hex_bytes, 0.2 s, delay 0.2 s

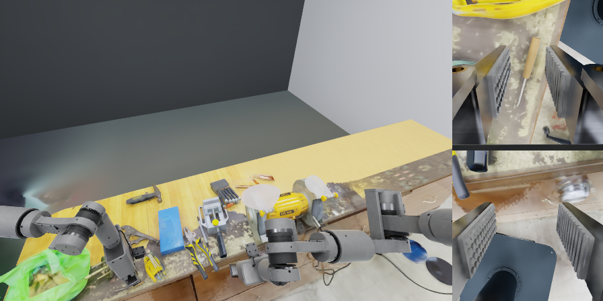R 63 662 273, -9 90 42, 98 0 21, 47. L -278 708 262, 0 100 -2, 51 -2 -86, 27. Base. Camera 761, 0 64 77, 100 0 0

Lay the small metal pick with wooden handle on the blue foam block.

80080080080080080061179185D86E7CF7E3836BD7800800800
